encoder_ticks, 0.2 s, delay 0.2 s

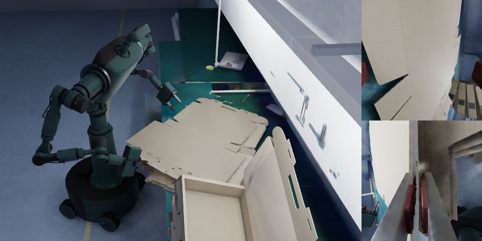R joints 107 -72 71 119 45 -49 -143, 273 -254 72, 48 69 -54, -16 -54 -83, 4. L joints -54 -105 122 -153 6 34 -55, 238 307 96, 80 -28 -53, 50 -18 85, 86. Camera 910 -1477 1277, -28 78 -56, 94 34 0
3268,1226,2854,3397,2562,1496,422,4,1435,855,3437,305,2116,2434,1426,86

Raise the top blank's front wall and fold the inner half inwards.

3245,1219,2857,3409,2547,1503,422,0,1435,855,3437,305,2116,2434,1426,86
